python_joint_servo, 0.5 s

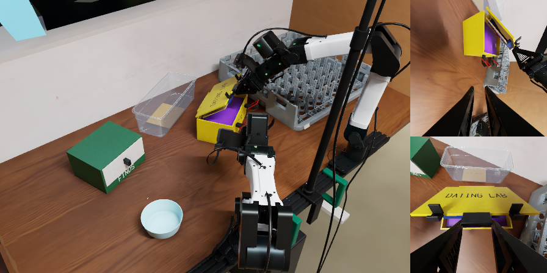R joints 26 86 65 -24 -4 -5, 380 -63 191, 60 35 -72, 51 -86 1, 45. L joints -45 32 19 -20 -4 -83, 196 83 156, 67 -52 -52, 28 -47 84, 17. Camera -356 698 881, 58 -48 -66, -63 -77 0
right.servo_j([0.460, 1.510, 1.134, -0.420, -0.063, -0.086])
right.gripper.move(0.045)
left.servo_j([-0.779, 0.560, 0.340, -0.344, -0.076, -1.454])
left.gripper.move(0.017)

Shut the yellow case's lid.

right.servo_j([0.452, 1.542, 0.911, -0.248, -0.077, -0.105])
right.gripper.move(0.042)
left.gripper.move(0.018)
